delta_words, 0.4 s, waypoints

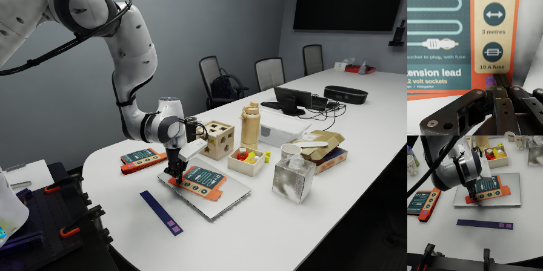R -110 588 794, 4 100 0, -56 2 -83, 4. Camera 629, -1 44 90, 100 2 0

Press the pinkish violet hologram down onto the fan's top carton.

R left 4 up 21 away 6 tipaway 1 tipleft 1 open 40
